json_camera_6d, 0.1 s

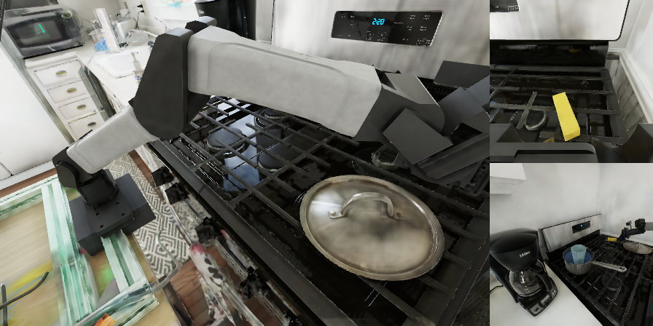R 321 9 394, 69 -12 71, 69 41 -60, 56. Camera 352, -12 -78 -62
{"arm": {"position": [0.321, 0.009, 0.394], "rotation": [0.216, -0.905, -0.366, 0.688, 0.407, -0.601], "gripper": 0.056}}

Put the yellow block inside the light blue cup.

{"arm": {"position": [0.335, 0.004, 0.409], "rotation": [0.208, -0.908, -0.365, 0.684, 0.401, -0.609], "gripper": 0.055}}
